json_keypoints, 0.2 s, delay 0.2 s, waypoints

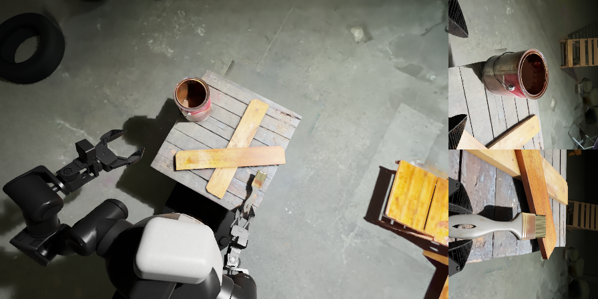R 214 -200 48, 89 5 -46, 5 -100 0, 34. L 271 345 301, 80 -19 -57, -24 -97 -1, 92. Camera 287 -27 1060, 13 6 -99, 45 -89 0
{"right": {"points": [107.2, -205.7, 103.0, 212.4, -173.3, 48.1, 215.3, -226.9, 48.2]}, "left": {"points": [175.0, 367.2, 369.3, 257.9, 290.1, 300.4, 284.5, 399.3, 301.9]}}

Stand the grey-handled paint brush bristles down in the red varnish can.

{"right": {"points": [124.2, -204.8, 112.4, 230.6, -181.8, 58.9, 232.5, -216.7, 59.0]}}
